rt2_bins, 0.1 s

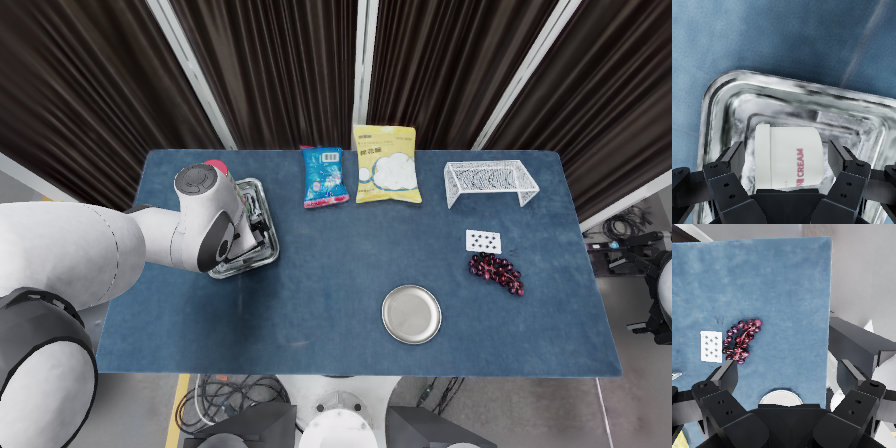R 324 -423 312, -2 0 -100, -100 -1 2, 85. L 486 255 28, -1 1 -100, -53 85 1, 72. Camera 209 3 857, 38 3 -93, 3 -100 -2

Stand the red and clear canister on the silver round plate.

0 128 128 128 128 128 128 0 129 128 140 128 127 128 0
